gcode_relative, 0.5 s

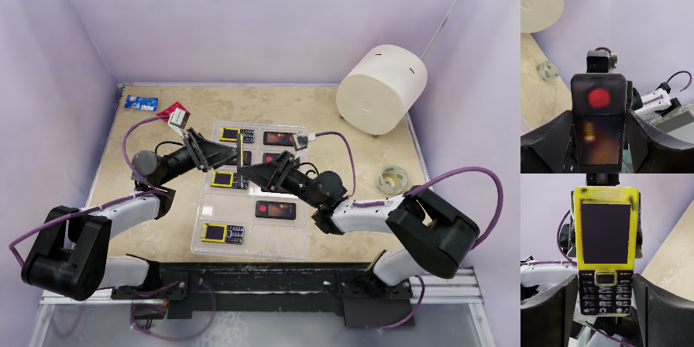R 233 42 258, 46 85 26, 50 -1 -87, 55. L 271 72 278, 41 -88 22, -48 -1 88, 55. Camera -111 11 859, 48 -1 -88, 0 -100 1

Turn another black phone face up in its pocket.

T1 G91 G1 X0.2 Y-3.3 Z-3.5 A0.1 B0.3 C0.1 S40.9
T2 G91 G1 X0.1 Y4.8 Z-3.5 A0.0 B0.0 C-0.1 S81.2
